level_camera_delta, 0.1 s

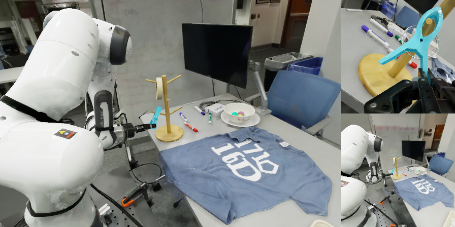R -130 518 822, 87 16 47, 47 -57 -68, 6. Camera 619, -4 48 88, 100 7 0

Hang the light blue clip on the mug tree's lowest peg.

R511516505500501501494
